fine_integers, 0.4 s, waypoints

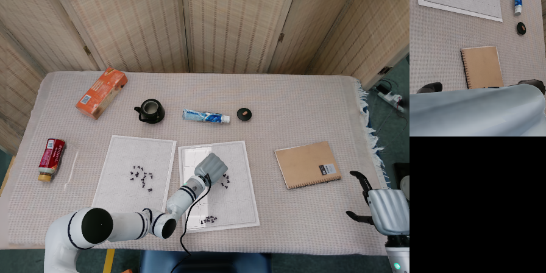R 332 -424 196, 49 42 -77, 85 -5 52, 103, tips -17 69 145, -20 159 147, -29 79 93, -42 84 75, -56 85 63. L 439 -45 20, -10 -16 -98, 73 -68 4, 7, tips 5 100 110, 25 112 140, 24 81 82, 39 86 72, 57 83 68. Camera 208 -20 875, 42 1 -91, -2 -100 -2
33212,-42444,19610,19588,21158,10409,10300,-1747,6877,14454,-1958,15927,14661,-2900,7920,9312,-4186,8413,7526,-5642,8530,6315,43949,-4473,1963,27810,11979,-2280,663,461,9975,10985,2460,11197,13990,2350,8061,8207,3912,8592,7235,5726,8302,6783

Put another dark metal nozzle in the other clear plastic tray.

33212,-42444,19610,19588,21158,10409,10300,-1739,6881,14454,-1957,15930,14660,-2894,7920,9299,-4186,8413,7526,-5642,8530,6315,43867,-4583,921,28051,11640,-2324,166,472,9963,11028,2461,11213,13997,2350,8061,8207,3910,8593,7229,5722,8302,6775
